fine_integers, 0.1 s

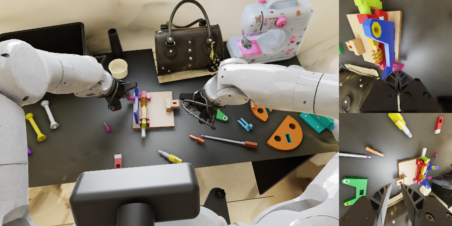R 453 -136 126, 28 31 -91, 10 93 35, 22. L 559 87 66, 35 -32 -88, -1 94 -35, 0. Camera 0 -27 856, 51 -4 -86, -7 -100 0
45333,-13614,12614,2120,28272,4971,2197,55930,8688,6568,-970,27485,-4920,0

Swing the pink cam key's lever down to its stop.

45343,-13592,12615,2121,28271,4973,2154,54193,8820,5508,-952,27503,-4885,0
